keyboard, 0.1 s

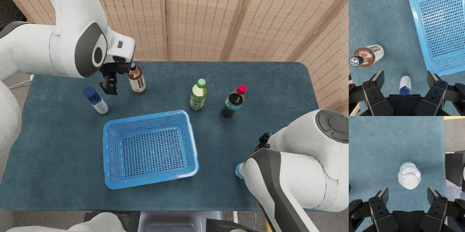R 276 647 111, -1 100 -2, -13 -2 -99, 66. L -188 570 363, 2 100 2, -11 2 -99, 73. Camera 853, 0 92 39, 100 0 0

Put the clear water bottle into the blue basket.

R> r1 w1 L> d4 f8 w24 x6
